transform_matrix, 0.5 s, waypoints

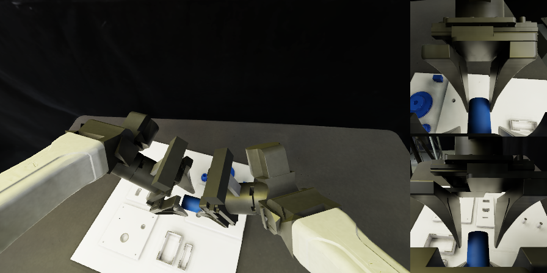R 365 7 101, 12 86 -50, 99 -14 0, 29. L 372 49 103, -12 -80 -60, -99 14 0, 53. Camera 198 -25 569, 62 9 -78, 10 -99 -3
right matrix: 0.068 0.990 0.120 0.365 0.492 -0.138 0.859 0.007 0.868 0.001 -0.497 0.101; gripper: 0.029
left matrix: -0.083 -0.990 -0.116 0.372 -0.589 0.143 -0.795 0.049 0.804 0.002 -0.595 0.103; gripper: 0.053

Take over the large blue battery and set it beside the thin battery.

right matrix: 0.067 0.990 0.122 0.365 0.492 -0.139 0.859 0.007 0.868 0.003 -0.497 0.101; gripper: 0.000
left matrix: -0.085 -0.990 -0.112 0.373 -0.589 0.141 -0.796 0.049 0.804 -0.002 -0.595 0.103; gripper: 0.000
